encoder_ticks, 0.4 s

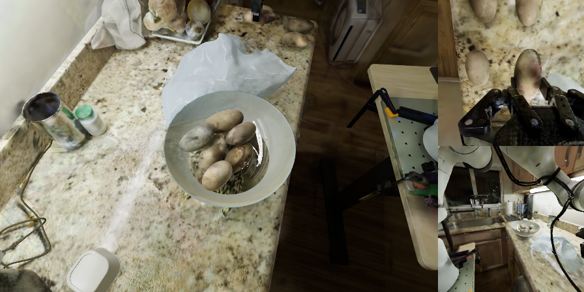R joints -15 30 -22 -99 14 126 -32, 549 -372 93, -1 -1 -100, 19 98 -1, 43. Camera 615 361 585, 4 -46 -89, -100 -7 -1
1882,2393,1795,924,2209,3486,1681,43

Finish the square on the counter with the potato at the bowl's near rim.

1868,2436,1809,928,2234,3528,1680,4
